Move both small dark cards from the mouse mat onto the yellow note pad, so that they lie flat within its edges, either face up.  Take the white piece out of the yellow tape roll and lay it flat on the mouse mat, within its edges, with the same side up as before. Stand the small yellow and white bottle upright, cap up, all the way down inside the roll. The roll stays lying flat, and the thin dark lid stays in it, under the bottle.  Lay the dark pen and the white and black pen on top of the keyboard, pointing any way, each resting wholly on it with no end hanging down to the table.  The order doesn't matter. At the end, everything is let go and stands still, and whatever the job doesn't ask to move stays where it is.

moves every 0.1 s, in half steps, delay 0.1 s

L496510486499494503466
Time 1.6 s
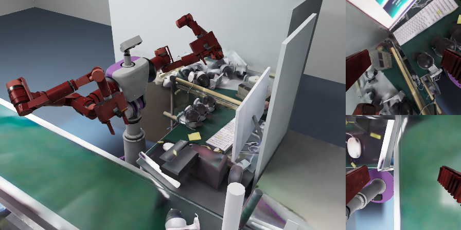C534 R435735566528594483445501417092e334687545 L564711716549581469415538464092e573711784

L490520471499486506466
L481540438497474514485e491464479
L474556414496462519500e489452462
L470564405498456523500
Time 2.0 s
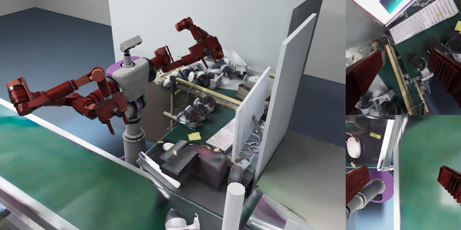C534 R435736566528594482445501417092e334687545 L562717707548585476419531450060e573707779

L465570396498454523500
L465572393498454523500
L465572393497454524500e484480410
L465572393497454524500e480486412
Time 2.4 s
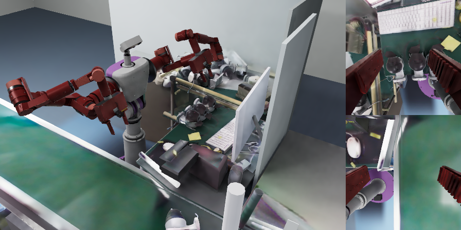C534 R435736566528594482445501417092e334687545 L556729688540591488435518426059e571702763

L466570395497452524500
L464574395498452526500
L464574395498454526500
L464574395497454524500
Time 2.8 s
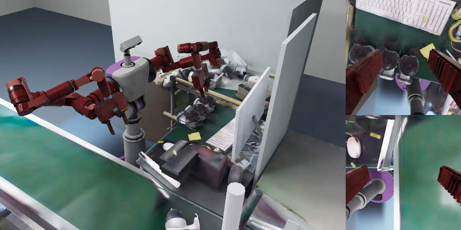C534 R435736566528594483445501417092e334687545 L549745663524597498468505405059e567702742

L464574395497452524500
L463578400498452526500
L462584403498452526500
L461594413498468516500
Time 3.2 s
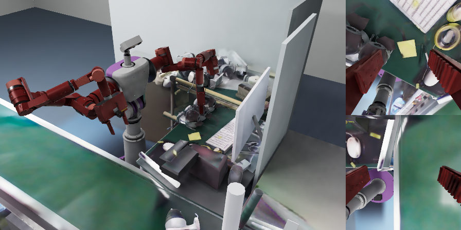C534 R435736566528594483445501417092e334687545 L542761642506600500504500400059e562709725

L461602423498486508500
L461602437
L463602448
L471576464
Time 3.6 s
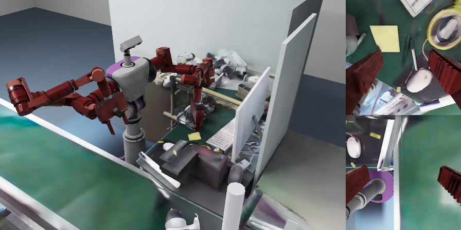C534 R435736566528594483445501417092e334687545 L535781627500600500515500401059e557718714

L480550477
L491522489
L493508497
L497502499
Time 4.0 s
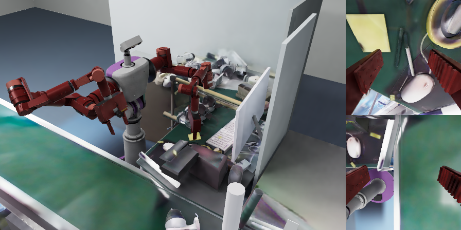C534 R435736566528594483445501417092e334687545 L532790623500600500514500401059e554723710

hold
hold
L491508497500494500476
L484516491500488500476
L472530483500480500490
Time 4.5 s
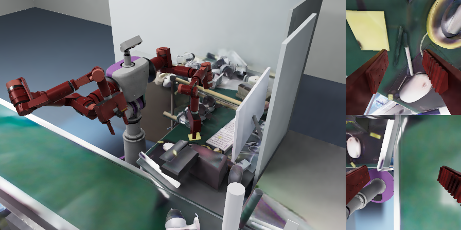C534 R435736566528594483445501417092e334687545 L531791622500600500518500402041e553724709

L461542478500472500500
L467536483500478500500
L478524488500486500500
L489510495500492500500
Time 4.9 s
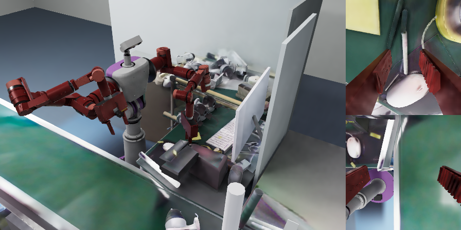C534 R435736566528594483445501417092e334687545 L524798619500600500534500406035e550726705

L497502499
hold
hold
L500508500500500500485
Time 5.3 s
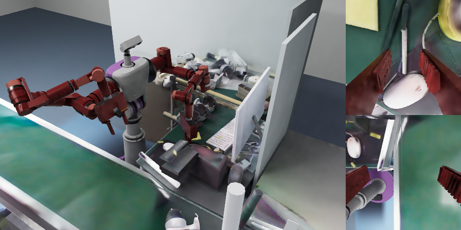C534 R435736566528594483445501417092e334687545 L523799618500600500536500407035e550727705

L500514500500500500485
L498518501500500500494
L498518501
L500518500
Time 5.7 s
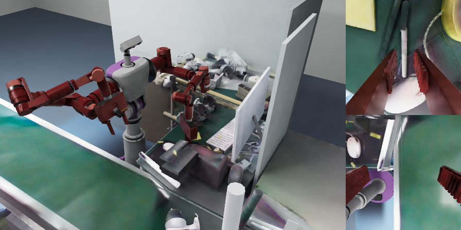C534 R435736566528594483445501417092e334687545 L523801618500600500536500407021e550728705

L500518500
L501518502
L501518502
L500512500
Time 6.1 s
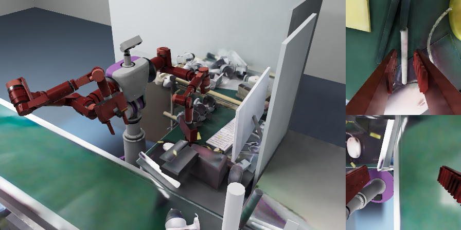C534 R435736566528594483445501417092e334687545 L524805618500600500536500407021e550730705

L498510501
L498508501
L500508500
L500504500
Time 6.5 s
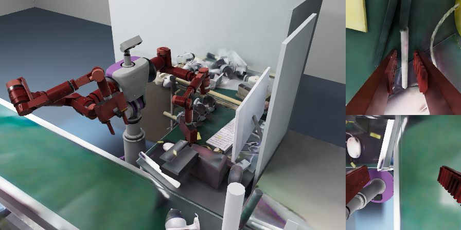C534 R435736566528594483445501417092e334687545 L523807618500600500536500407020e550731705

L500500500
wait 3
L500498500500500500480
L500496500500500500480
L498498501500500500494
L500498500500500500495
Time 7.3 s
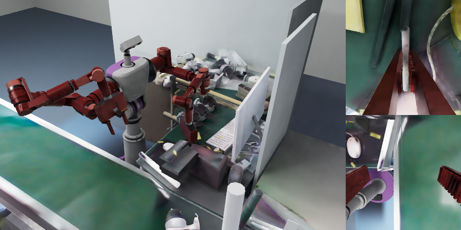C534 R435736566528594483445501417092e334687545 L524807618501600499536499407006e550731705

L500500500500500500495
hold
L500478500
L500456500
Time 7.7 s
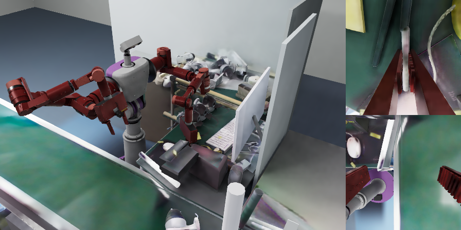C534 R435736566528594483445501417092e334687545 L524806618501600500536499407006e550730705

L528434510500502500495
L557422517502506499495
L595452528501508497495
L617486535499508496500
